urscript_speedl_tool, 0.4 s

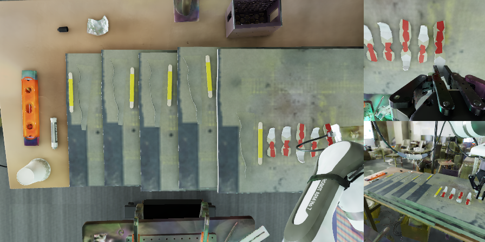R 434 880 -159, -2 100 -3, 100 2 2, 16. Camera 1046, 1 100 -6, 100 -1 0

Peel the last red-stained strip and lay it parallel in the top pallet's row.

speedl(in_tool([-0.022, 0.001, 0.048, -0.01, 0.00, 0.01]), a=5)
rq_move(255)
